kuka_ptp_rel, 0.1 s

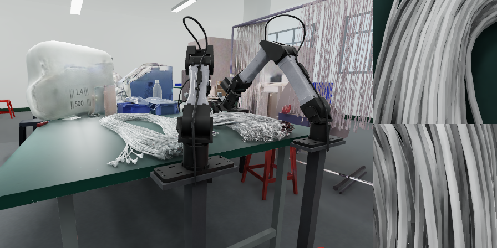R joints 3 127 83 -8 3 8, 547 -242 16, 62 -2 -79, -9 -99 -4, 94. L joints -34 145 116 -19 -13 -33, 549 -65 25, 66 -18 -73, -1 -97 23, 94. Camera -438 527 229, 86 -47 -20, -48 -88 0

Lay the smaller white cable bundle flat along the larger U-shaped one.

R: PTP_REL {A1 0.05, A2 0.09, A3 -0.16, A4 0.33, A5 0.13, A6 0.05}
R: GRIP(53.0)
L: PTP_REL {A1 0.06, A2 0.06, A3 0.00, A4 -0.17, A5 -0.45, A6 -0.39}
L: GRIP(51.7)
